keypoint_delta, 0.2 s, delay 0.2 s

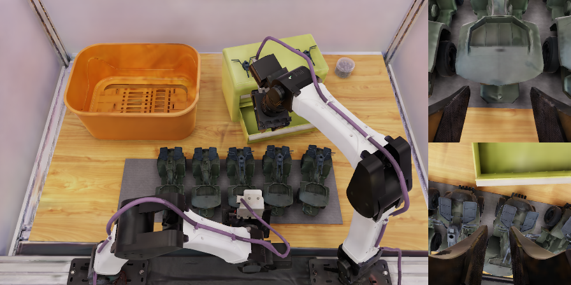R 131 798 525, -8 92 39, 98 1 18, 24. L 65 927 330, -1 42 91, 100 1 1, 68. Camera 969, -1 86 51, 100 1 0

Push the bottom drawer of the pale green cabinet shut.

R562517522494490515484489520 L500492491504501500495501500
